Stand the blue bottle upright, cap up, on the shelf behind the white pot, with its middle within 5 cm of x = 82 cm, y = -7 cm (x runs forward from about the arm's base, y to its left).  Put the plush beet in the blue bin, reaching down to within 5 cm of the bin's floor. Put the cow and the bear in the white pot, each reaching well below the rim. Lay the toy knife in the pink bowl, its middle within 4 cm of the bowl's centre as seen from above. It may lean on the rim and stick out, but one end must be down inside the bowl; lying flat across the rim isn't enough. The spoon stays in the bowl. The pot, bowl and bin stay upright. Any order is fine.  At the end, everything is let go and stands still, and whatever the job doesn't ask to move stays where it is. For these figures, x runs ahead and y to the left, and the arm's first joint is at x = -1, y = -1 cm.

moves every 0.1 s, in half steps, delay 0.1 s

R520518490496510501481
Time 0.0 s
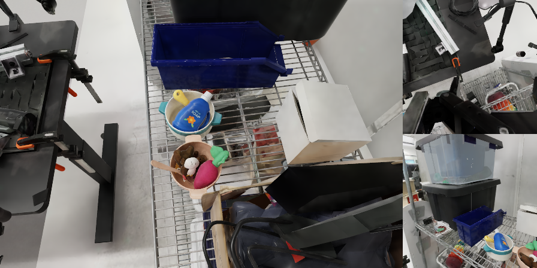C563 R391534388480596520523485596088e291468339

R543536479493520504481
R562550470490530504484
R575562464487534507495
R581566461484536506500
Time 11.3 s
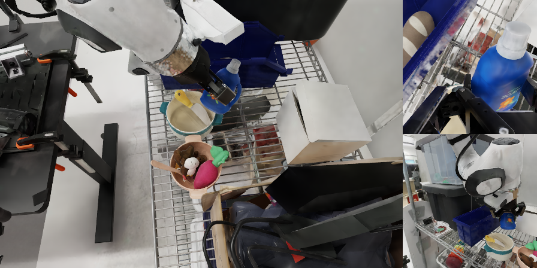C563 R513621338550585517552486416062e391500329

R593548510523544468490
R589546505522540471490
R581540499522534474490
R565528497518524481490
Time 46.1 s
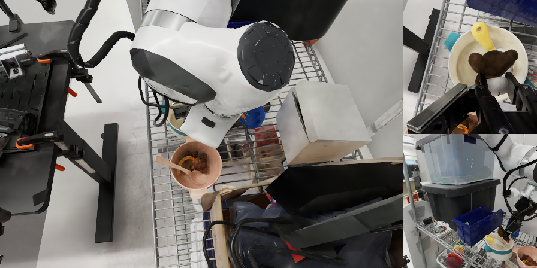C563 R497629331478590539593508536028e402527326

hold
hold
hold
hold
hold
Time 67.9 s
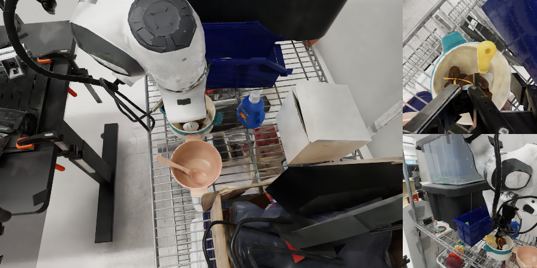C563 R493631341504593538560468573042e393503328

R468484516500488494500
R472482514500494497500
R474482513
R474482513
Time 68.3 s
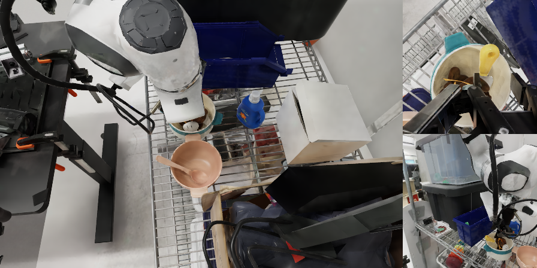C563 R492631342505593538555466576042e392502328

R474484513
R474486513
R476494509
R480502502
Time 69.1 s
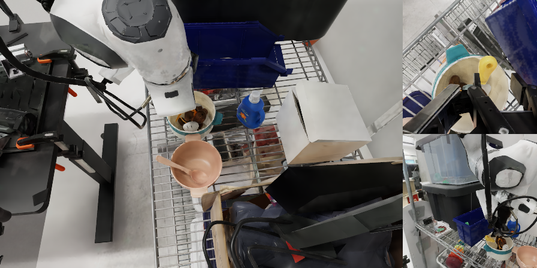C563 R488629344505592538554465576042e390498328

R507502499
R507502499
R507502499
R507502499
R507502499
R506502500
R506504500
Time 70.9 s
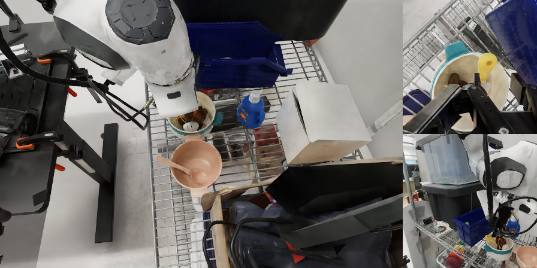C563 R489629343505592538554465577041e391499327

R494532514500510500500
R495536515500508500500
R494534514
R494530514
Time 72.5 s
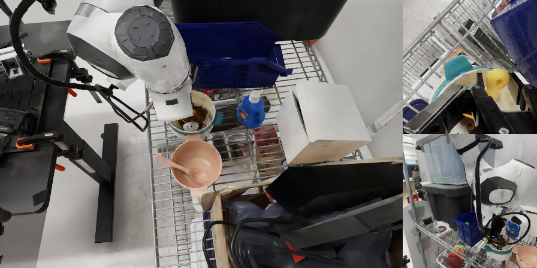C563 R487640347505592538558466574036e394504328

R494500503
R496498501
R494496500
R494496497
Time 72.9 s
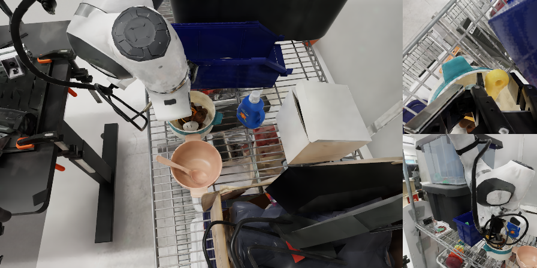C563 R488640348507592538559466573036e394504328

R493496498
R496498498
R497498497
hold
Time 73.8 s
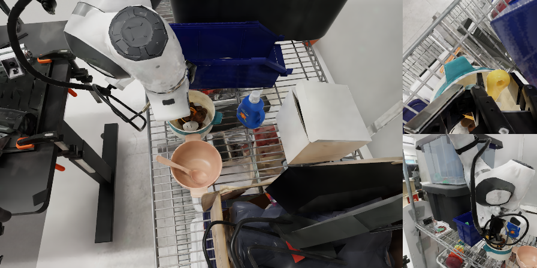C563 R487640348506592538558466574036e393503328

hold
R501500501500500500464
R500498500500500500464
R500498500500500500467
R500500500500500500473
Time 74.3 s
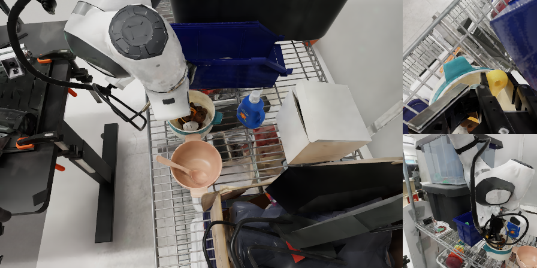C563 R487640348506592538558466574027e393503328

R494482500509500513473
R490466498520500525473
R487450501528500537490
R492442500534502543490
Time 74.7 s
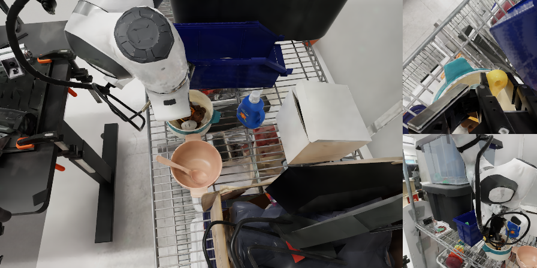C563 R485638348500591542559466573027e393503328

R494432503535504544490
R495430507535504544490
R494414508521504532490
R493396507509504519490
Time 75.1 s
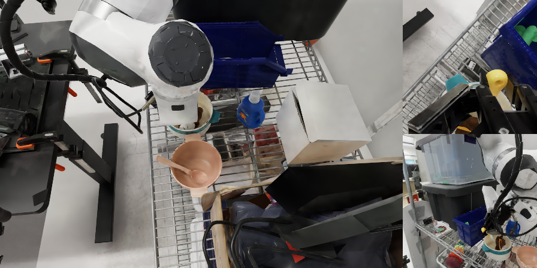C563 R480625349482581555565468569027e393504324

R504416478490506507490
R508436447476504500490
R504462431470504500490
R504494415465502500490
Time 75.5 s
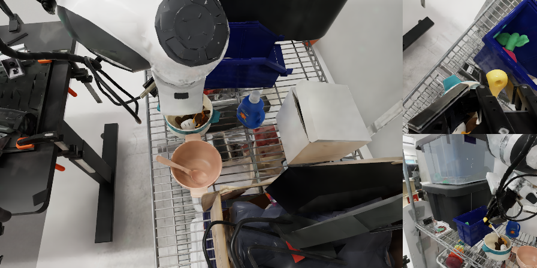C563 R483614346482582554567471568027e391501324

R507516407460504498490
R512528410461504495490
R517538409459504494490
R517542409459504494490
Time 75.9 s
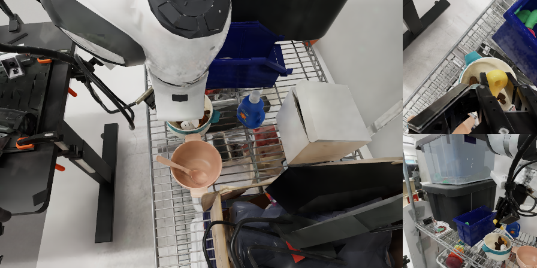C563 R484614333484590540567480572027e390498325

R517544412459504494490
R514536433469502496490
R514536444475502496490
R515536448478502496490
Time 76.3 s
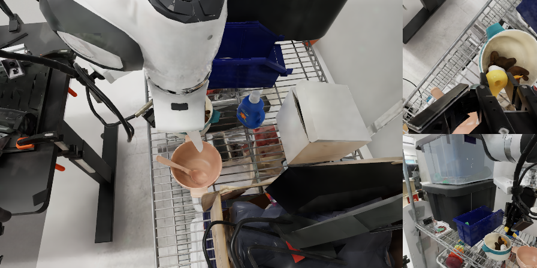C563 R486618323487596525567490574027e390498327

R516538450478504496490
R515538454479504498490
R513536461482502498490
R513532467483502499490
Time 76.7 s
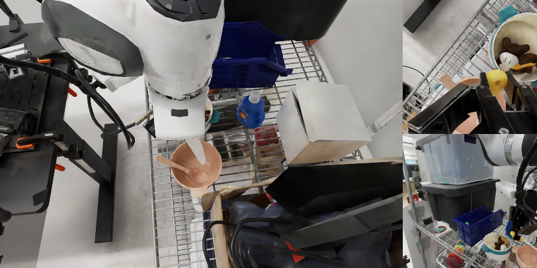C563 R487621317489598518567494574027e391499328

R513528469485502498490
R514528471485502498490
R514526471486502497490
R513528472487502498490
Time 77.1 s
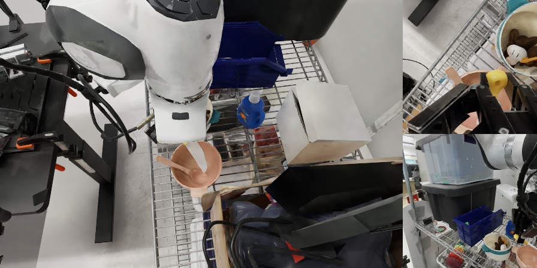C563 R487622314490599513567497574027e391500328

R511524476489502500490
R508522482492502500490
R509520486492502500490
R510518488492502500490
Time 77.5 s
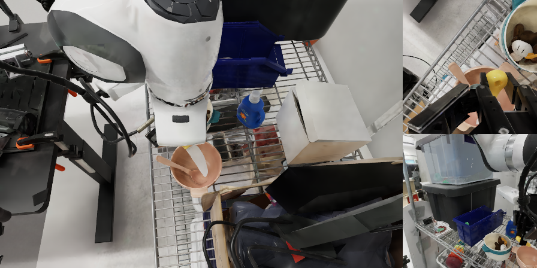C563 R488624312490599511567498574027e392501329

R509518489492502500490
R509518489493502498490
R507516490
R507512493
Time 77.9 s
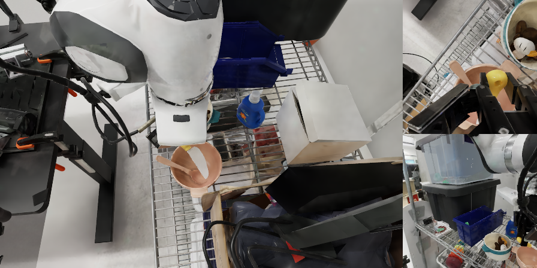C563 R488625311491599508567500574027e392501329

R504506496
R504500499
R506496500
R506494500
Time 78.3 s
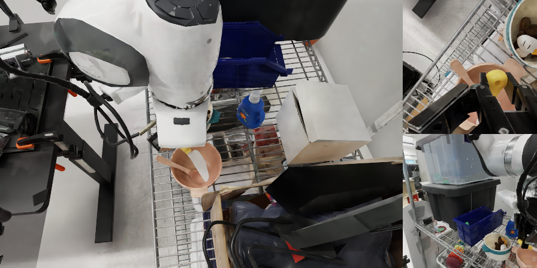C563 R488626310491599507567501574027e393502329

R503496500
hold
hold
hold
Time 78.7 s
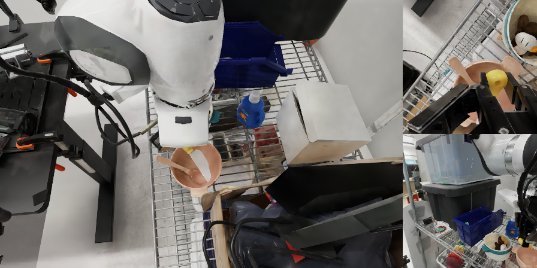C563 R489626310492599507567500574027e393502329

hold
hold
hold
hold
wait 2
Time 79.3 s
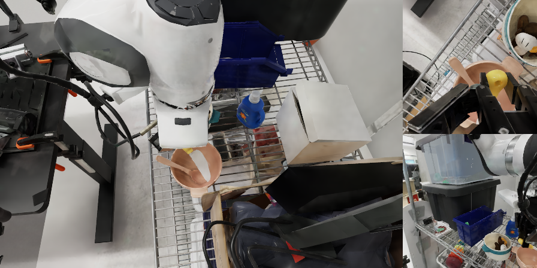C563 R489626310492599508568500574027e393502328

R498518504501500504490
R497536506500498506490
R498542507500498506490
R498546504
R499540501
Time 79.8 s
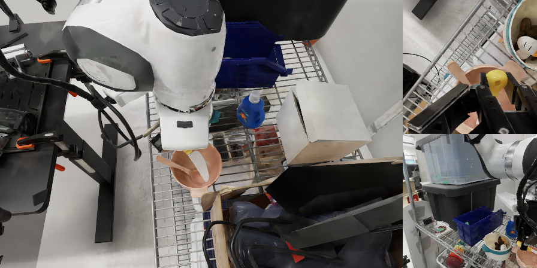C563 R488630311489599508567501574027e394504328

R500532500
R501526499
R503522500
R504520499
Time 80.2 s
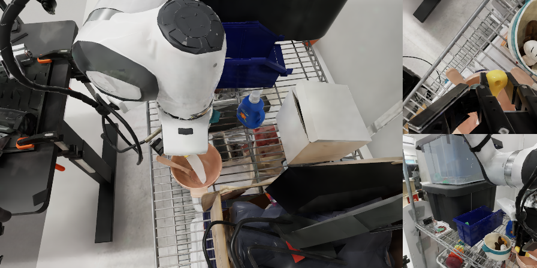C563 R487635312487599508567502574027e395507328

R506522500
R507522499
R507516499
R509512498
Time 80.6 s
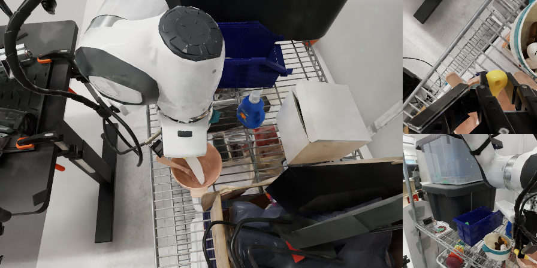C563 R486637312487599508567503574027e396508328

R509506498
R511504498
R511504498
R509504498
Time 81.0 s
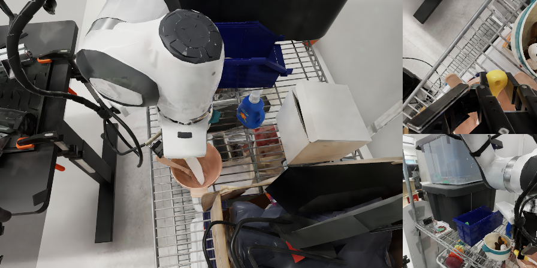C563 R486638312487599508567503574027e396509328

R507504499
R503504500
hold
hold
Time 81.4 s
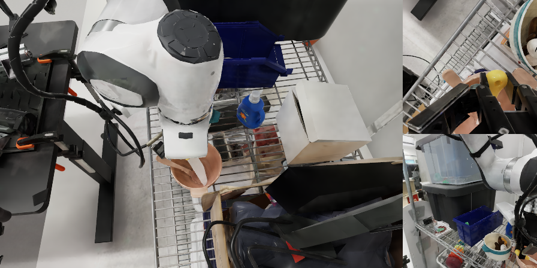C563 R488638311489599508567502574027e396509328

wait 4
R496498498
R496498498
R496498498
R497498497499500501533
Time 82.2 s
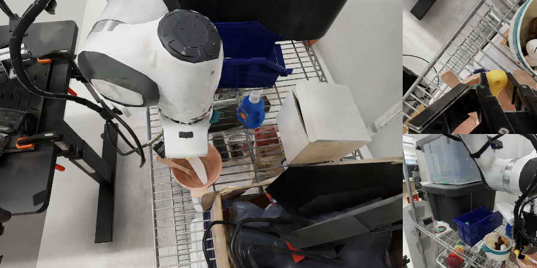C563 R488638312489599508567502574027e396509328

R497496497499500501533
R499496499499500501533
R499496499500500500524
R497450497500500500514
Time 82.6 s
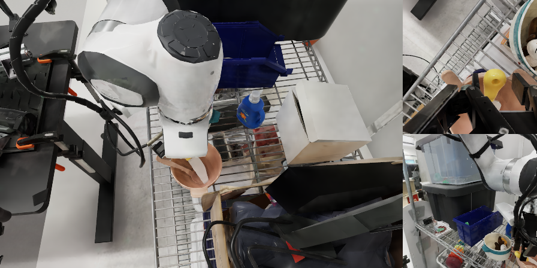C563 R488639312489599508567502574050e396509328

R499404496
R479364495
R453342497
R449378501503500506500
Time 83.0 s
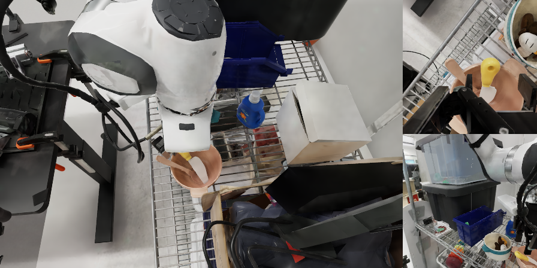C563 R489625310491599507567501574059e393503329

R453426505501500507500
R463470507501500507500
R471500507501500507500
R479508506501500507500
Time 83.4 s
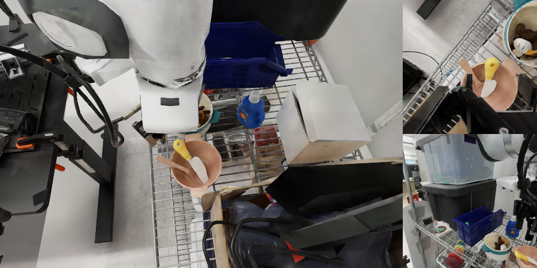C563 R485615310491599507567501574059e388494329

R486504502
R493500501
R497496500
R500496500
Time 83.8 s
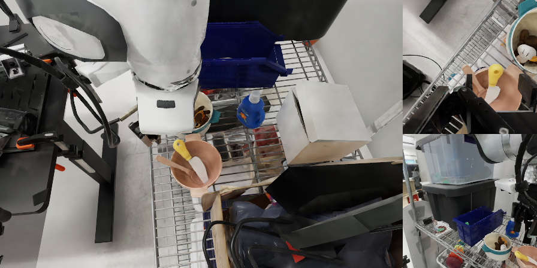C563 R483616311488599507567502574059e388494329

R503496500
R504494502
R506494500
R504496499
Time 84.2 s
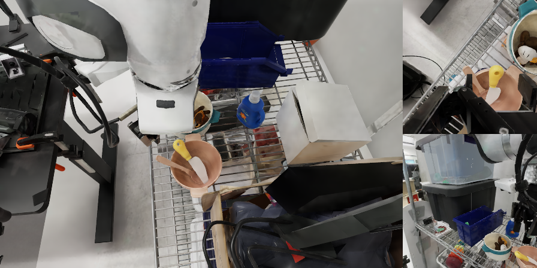C563 R483616311488599507567503574059e388494329

hold
hold
hold
hold
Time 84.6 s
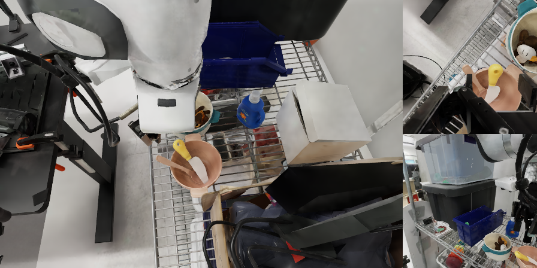C563 R483615311488599507567503574059e388494330

hold
hold
hold
hold
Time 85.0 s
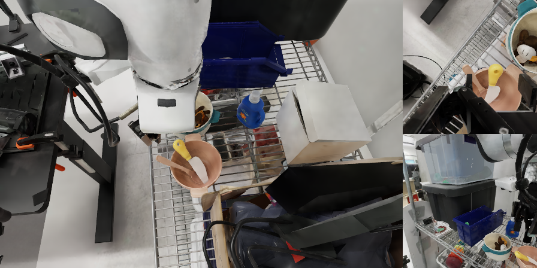C563 R483615311488599507567503574059e388494330

hold
hold
hold
hold
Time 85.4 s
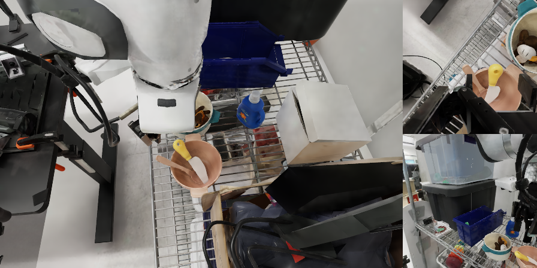C563 R483615311488599507567503574059e388494330

hold
hold
hold
hold
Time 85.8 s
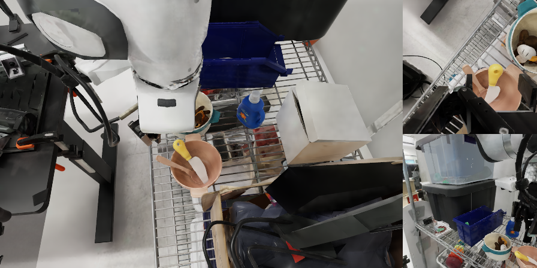C563 R483615311488599507567503574059e388494330

done
